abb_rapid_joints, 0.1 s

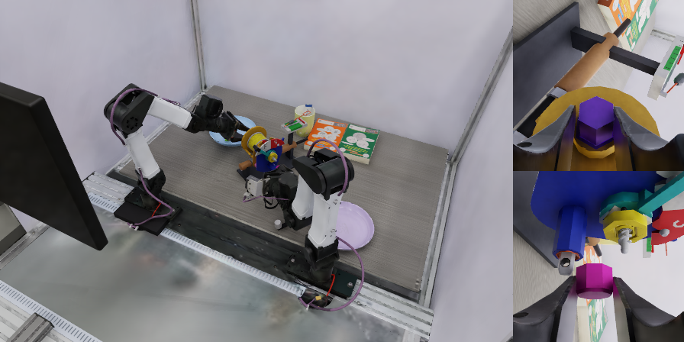R joints 54 93 8 77 10 -79, 252 -56 115, 70 70 -13, 21 -3 98, 26. L joints -17 82 38 13 12 -83, 360 123 137, 74 -44 -51, 44 -25 86, 24. Camera -623 -412 1006, 65 33 -69, 45 -89 0
T_ROB_R: MoveAbsJ [54.3,93.1,8.4,76.7,10.0,-78.6], vmax, fine, tool0;
T_ROB_R: g_MoveTo 25.9;
T_ROB_L: MoveAbsJ [-16.8,82.2,37.7,13.1,11.6,-83.0], vmax, fine, tool0;
T_ROB_L: g_MoveTo 23.9;

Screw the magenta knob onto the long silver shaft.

T_ROB_R: MoveAbsJ [55.0,92.1,9.1,79.5,10.7,-79.2], vmax, fine, tool0;
T_ROB_R: g_MoveTo 0.0;
T_ROB_L: MoveAbsJ [-17.0,82.1,37.8,12.5,12.7,-82.6], vmax, fine, tool0;
T_ROB_L: g_MoveTo 0.0;
